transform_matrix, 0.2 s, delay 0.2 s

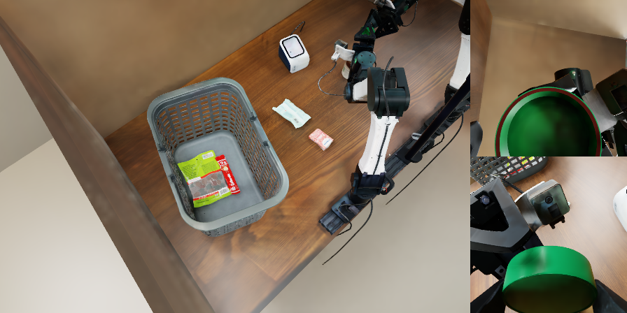R 371 -167 218, 10 89 -45, 85 -31 -43, 65. L 372 -149 211, 53 -84 12, 8 19 98, 94. Camera -71 844 1190, 35 -30 -89, -65 -76 0
right matrix: 0.521 0.848 0.101 0.371 0.337 -0.313 0.888 -0.167 0.784 -0.428 -0.449 0.218; gripper: 0.065
left matrix: 0.847 0.084 0.526 0.372 0.504 0.190 -0.842 -0.149 -0.170 0.978 0.118 0.211; gripper: 0.094

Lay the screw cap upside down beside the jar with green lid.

right matrix: 0.521 0.848 0.101 0.372 0.337 -0.313 0.888 -0.167 0.784 -0.428 -0.449 0.218; gripper: 0.054
left matrix: 0.847 0.084 0.526 0.371 0.503 0.198 -0.841 -0.149 -0.175 0.977 0.126 0.212; gripper: 0.072
